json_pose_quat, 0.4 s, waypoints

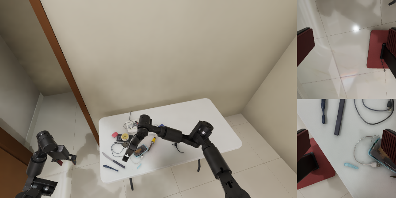R 400 67 198, 12 33 -94, 94 -35 0, 85. L 369 465 143, -2 0 -100, 2 -100 0, 84. Camera -57 -56 1200, 70 -4 -72, -4 -100 1
{"right": {"position": [0.400, 0.067, 0.198], "rotation": [0.103, -0.810, -0.559, -0.147], "gripper": 0.085}, "left": {"position": [0.369, 0.465, 0.143], "rotation": [0.001, 1.000, 0.009, -0.008], "gripper": 0.084}}

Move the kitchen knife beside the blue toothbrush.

{"done": true}
